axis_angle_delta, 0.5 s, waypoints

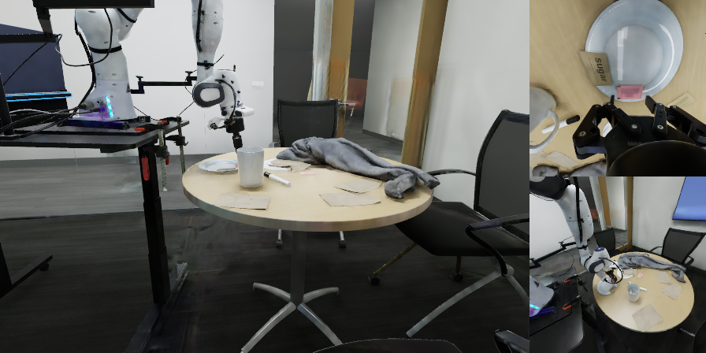R 467 27 34, 13 2 -99, -17 99 0, 72. Camera 618 -1175 332, -4 95 -29, 100 4 0

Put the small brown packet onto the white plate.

position: 0.1 1.6 2.2; rotation: 0.06 0.21 -0.97 5.4; gripper: 7.3
